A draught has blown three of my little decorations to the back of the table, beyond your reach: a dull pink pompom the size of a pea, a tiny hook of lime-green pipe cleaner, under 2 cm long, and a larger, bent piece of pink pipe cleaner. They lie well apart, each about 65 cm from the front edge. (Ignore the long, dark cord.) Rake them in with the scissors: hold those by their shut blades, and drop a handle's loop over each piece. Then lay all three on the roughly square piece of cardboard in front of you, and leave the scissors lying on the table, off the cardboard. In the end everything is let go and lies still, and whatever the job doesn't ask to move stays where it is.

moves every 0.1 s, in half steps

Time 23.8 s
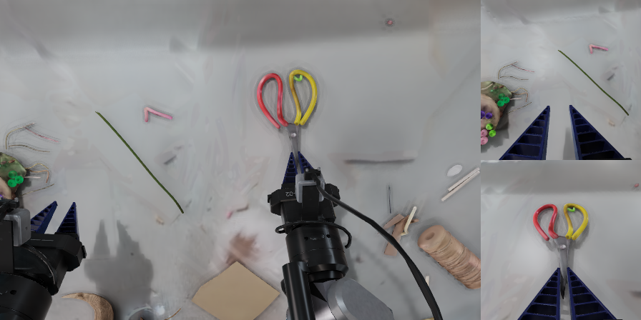C596 R530686230492562578599500510012e582633132 L432660215505582557600500492029e391619128

R511504409
R506506407
R504506407
R504506423
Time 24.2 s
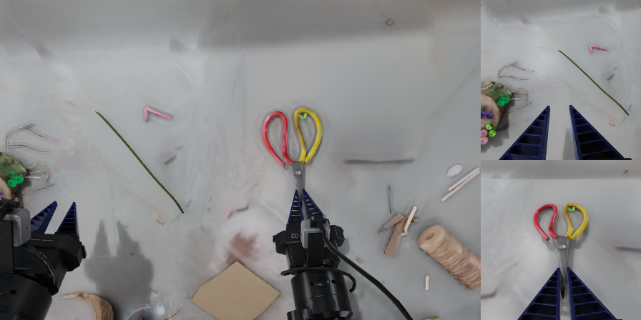C596 R532687212492561579599500510012e587634119 L432660215505582557600500492029e391619128

R503504440
R503504468
R499504488e499504484
R500504496e497504488
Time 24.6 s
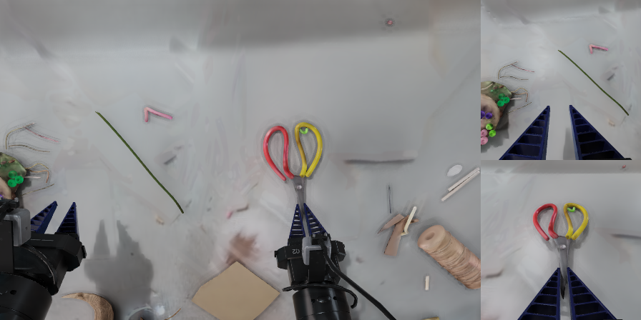C596 R533687207492562578599500511012e589634114 L432660215505582557600500492029e391619128

R500504496
R500504496
R500504496
R500504496
R500502498
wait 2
R501470510
R504440522
